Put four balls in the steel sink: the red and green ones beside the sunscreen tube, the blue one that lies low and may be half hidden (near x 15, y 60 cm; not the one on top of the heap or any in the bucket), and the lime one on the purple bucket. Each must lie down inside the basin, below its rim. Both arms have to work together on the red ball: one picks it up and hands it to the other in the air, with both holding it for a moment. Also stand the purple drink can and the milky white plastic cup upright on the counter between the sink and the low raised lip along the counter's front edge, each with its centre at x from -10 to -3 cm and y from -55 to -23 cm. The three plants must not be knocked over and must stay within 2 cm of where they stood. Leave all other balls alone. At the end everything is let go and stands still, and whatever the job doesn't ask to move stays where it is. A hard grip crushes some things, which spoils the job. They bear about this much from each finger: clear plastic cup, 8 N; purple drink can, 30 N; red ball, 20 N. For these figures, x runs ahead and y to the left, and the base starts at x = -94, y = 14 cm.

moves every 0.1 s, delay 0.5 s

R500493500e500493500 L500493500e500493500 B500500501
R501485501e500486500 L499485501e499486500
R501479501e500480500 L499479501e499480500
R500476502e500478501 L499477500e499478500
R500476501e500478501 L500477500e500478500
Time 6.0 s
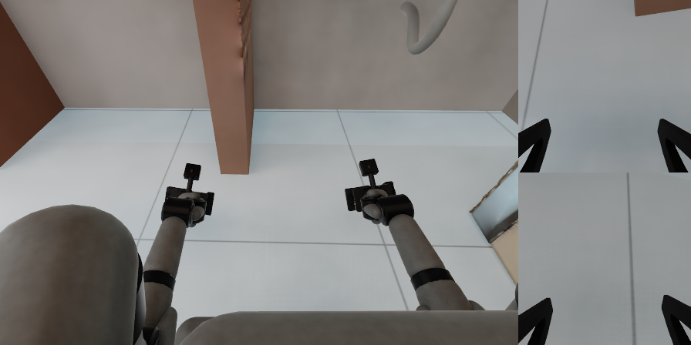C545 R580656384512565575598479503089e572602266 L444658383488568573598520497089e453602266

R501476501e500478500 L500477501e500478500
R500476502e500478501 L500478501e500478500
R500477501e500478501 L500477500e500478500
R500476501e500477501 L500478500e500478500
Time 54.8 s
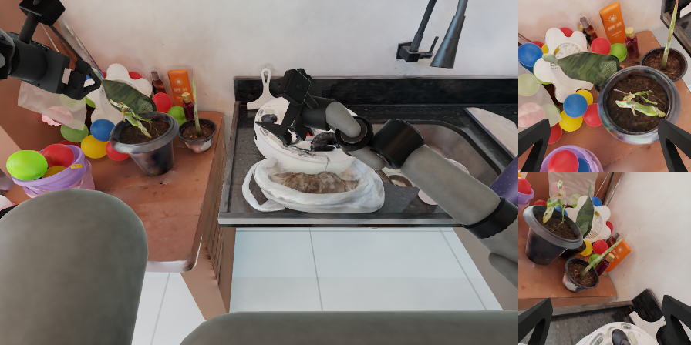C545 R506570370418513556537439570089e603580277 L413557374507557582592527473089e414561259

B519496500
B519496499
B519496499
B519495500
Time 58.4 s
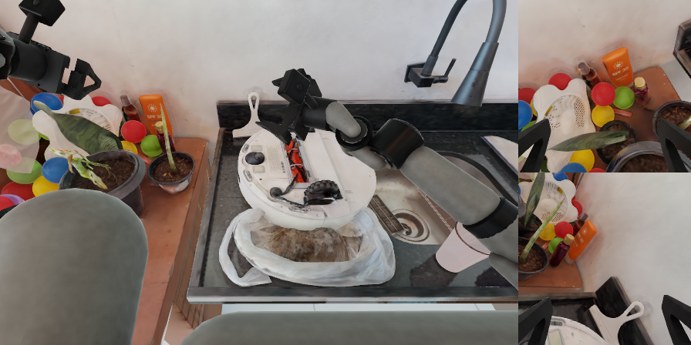C545 R500569373419514556538439569089e596579280 L407555379507557582592527472089e407559263

B518496499
B519496500
B519495500
B519495500
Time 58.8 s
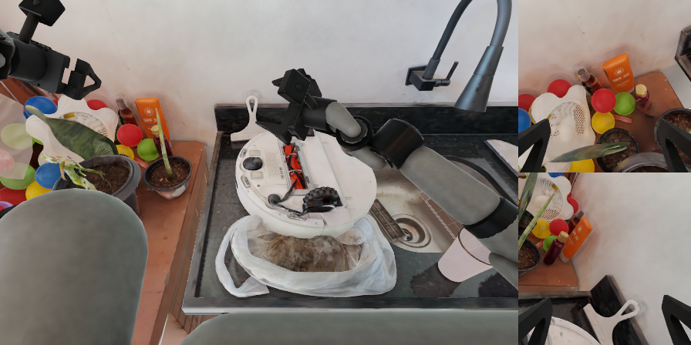C545 R501572371419514557538439569089e596582277 L408559377508557582592527472089e407563262

B519495500
B519495500
B519496499
B519496499
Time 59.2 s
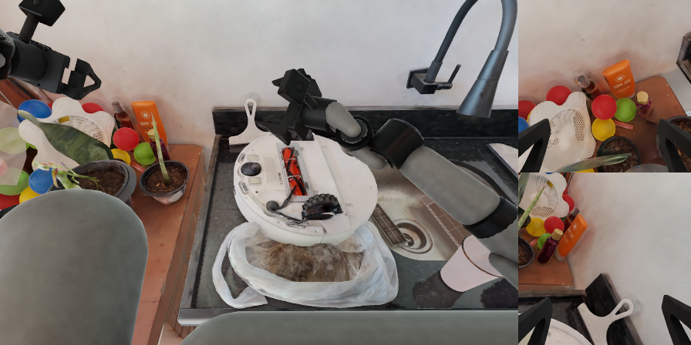C545 R504571373418514556538439569089e600581280 L410557379507557582592527472089e411562263

B519496500
B519495500
B519495500
B519495500
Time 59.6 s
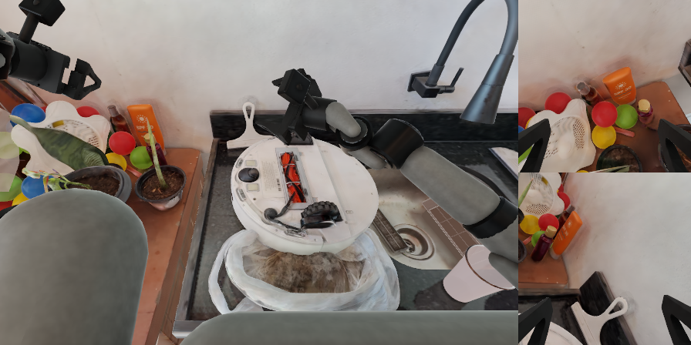C544 R504571376418514555537439570089e601581284 L411558380507557582592527473089e412562265

B519495499
B519496499
B514497500
B509498500
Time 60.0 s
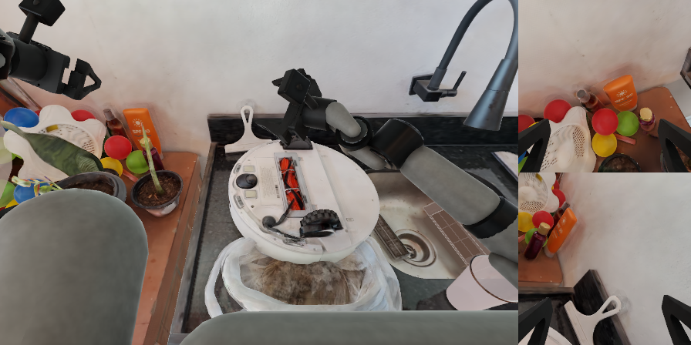C545 R499569373418514555537439570089e597579281 L406556377506557582593527474089e408560262

hold
hold
hold
hold
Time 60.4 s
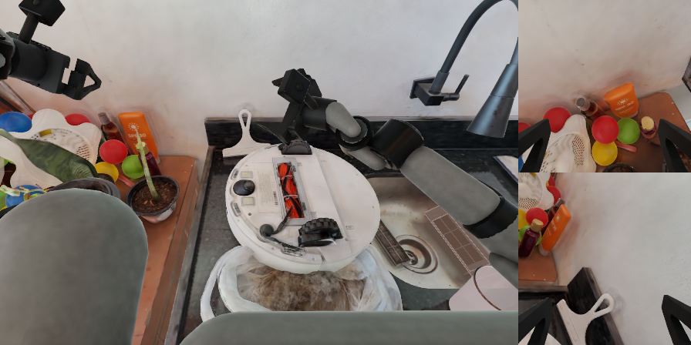C545 R503567371418514556537439570089e600577278 L410553376507557582592527473089e411557260

L497508503497498498495
L495517505494495496495
L490534510490490494500
L487542514489487493500
L486550516487486492500
L484553517486485493500
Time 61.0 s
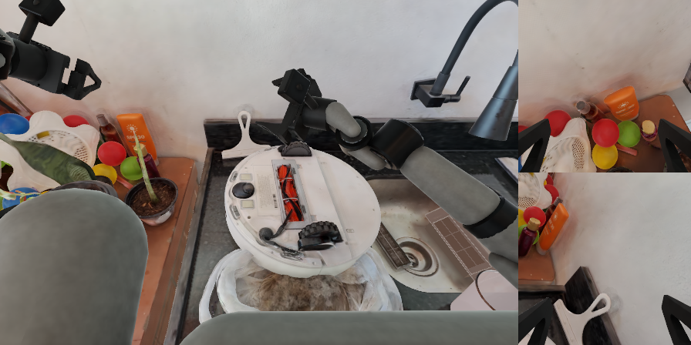C545 R503567370418514556537439570089e600577277 L410554375507558581593526473088e412557261

L487546516488487495500
L490539514490488497500
L494528510493491498500
L498520507496494498500
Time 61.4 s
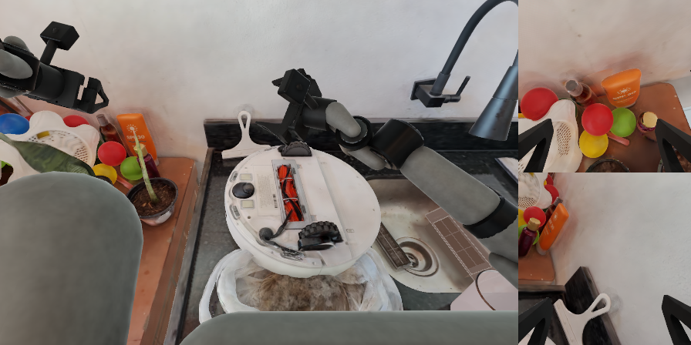C545 R503567370418514556537439570089e600577277 L404574379501572569598513485085e414557268

L500508504499497499500
L501501502
Le499495501
Le499495501
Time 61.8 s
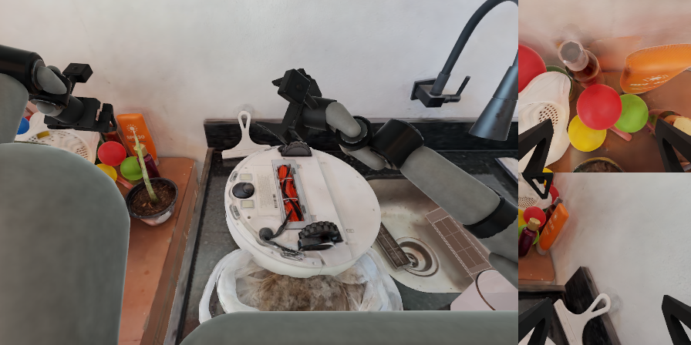C545 R503567370418514556537439570089e600577277 L399593384495582556600506500084e420557278

hold
L496497500
L498498500
L499498500
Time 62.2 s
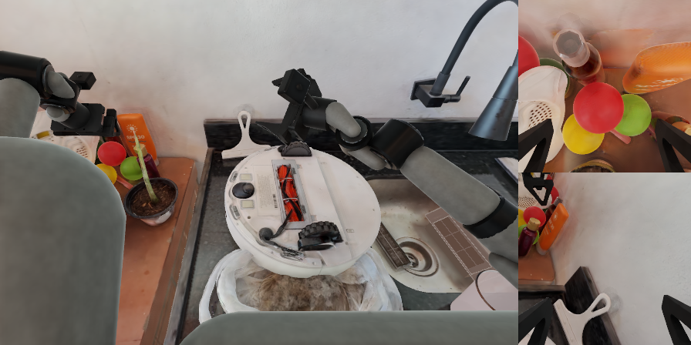C545 R503567370418514556537439570089e600577277 L399595385495583556600504502084e422557281

hold
hold
hold
hold
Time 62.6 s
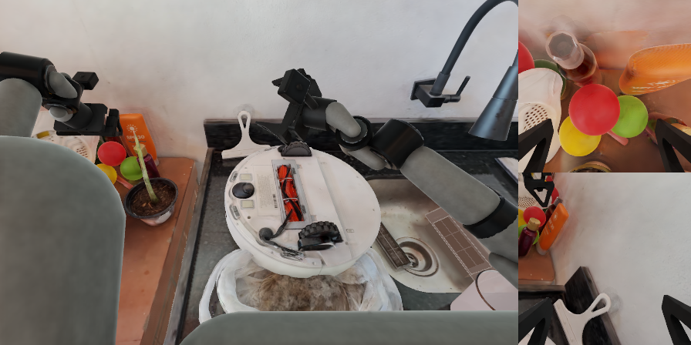C545 R503567370418514556537439570089e600577277 L400595385495583556600505502084e422557281

L497511501497497499500
L494523502495494498500
L496530503496492498500
L501532505497491497500
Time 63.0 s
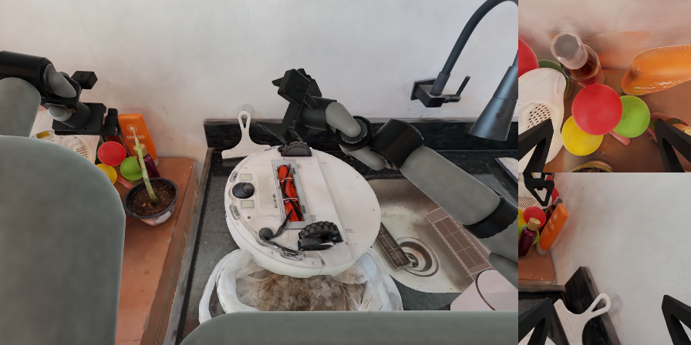C545 R503567370418514556537439570089e600577277 L399595385494583556600505503084e422557281

L501530505499491497500
L501523507501491498500
L501517508502491498500
L503517507501492498500
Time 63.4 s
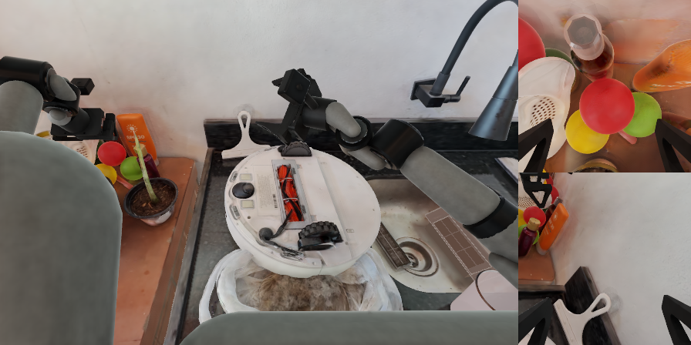C545 R503567370418514556537439570089e600577277 L396602384491586550599504511084e425557284

L504507506501496499495
L504499504502499499495
L501496503502500500494
L501498501501500500494
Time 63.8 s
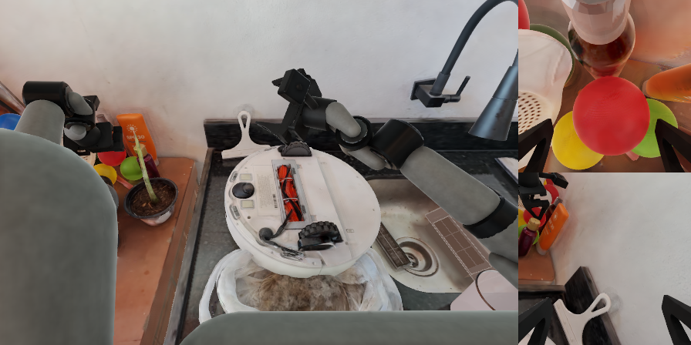C545 R503567370418514556537439570089e600577277 L394614385486587548597502524084e430560288

L502501500500500499494
L502502500500500499494
L501499501500500500494
L501499501500500500494
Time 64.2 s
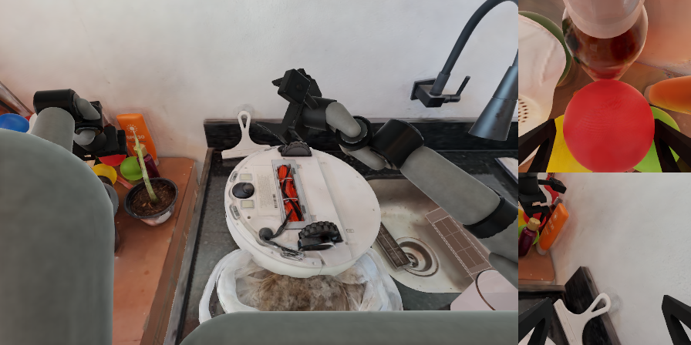C545 R503567370418514556537439570089e600577277 L395615387485586548596501528079e433562290

L502500501500500499495
hold
hold
L501498500500502500507
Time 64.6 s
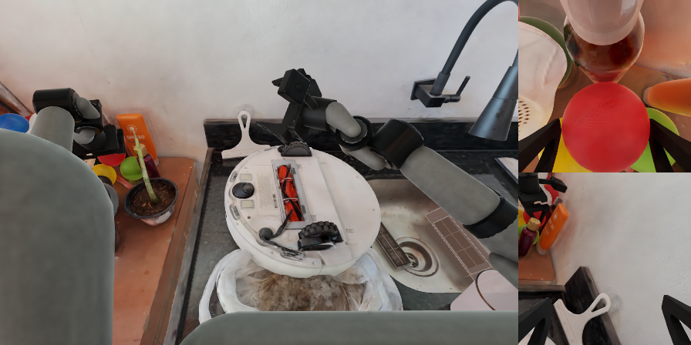C545 R503567370418514556537439570089e600577277 L395615387485586548596501528070e433562290

L501497499499503500500
L501492498499505500500
L501489497498508501500
L504476490496513501500
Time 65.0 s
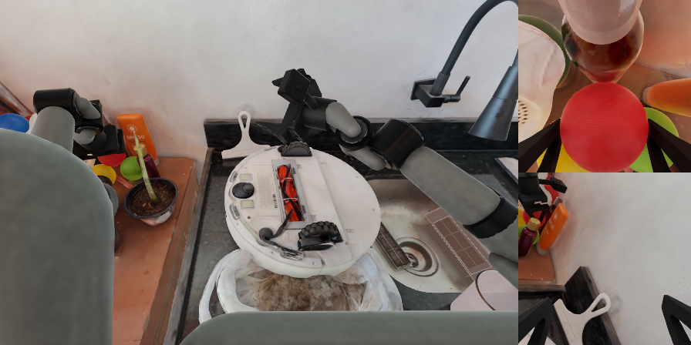C545 R503567370418514556537439570089e600577277 L395615387485586548596501528067e433562290

L507465484495517501500
L514449483498519499500
L521443480499520497500
L535447484502520495500
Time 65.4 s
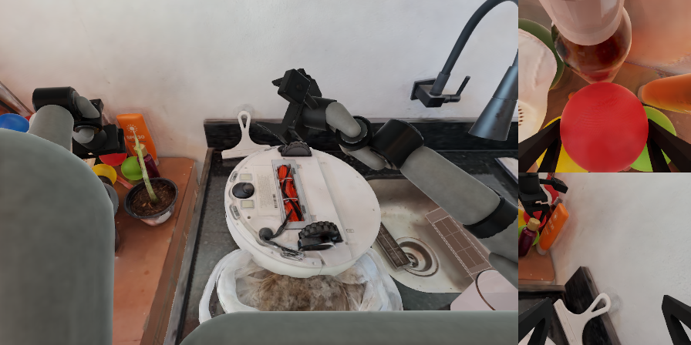C545 R503567370418514556537439570089e600577277 L397614387489587549597500523067e431560289

L545455488503519493500e482471480
L556466495505518489500e489481487
L559472498506517489500
L563475501506517487500
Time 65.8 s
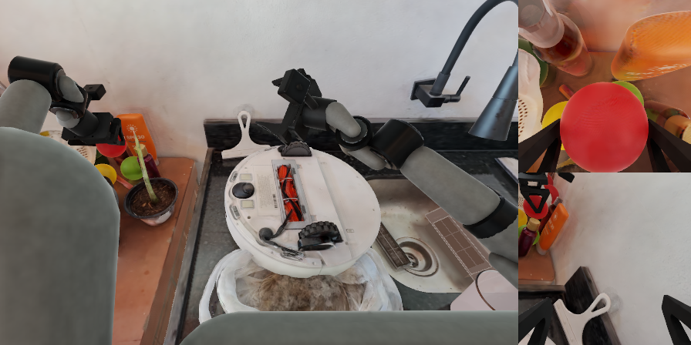C545 R498567370418514555537439570089e596577278 L400596380505588547600497494067e417552281

L565479502506516486500
L567482502506515486500
L574483502506517484500
L573488501505517483500
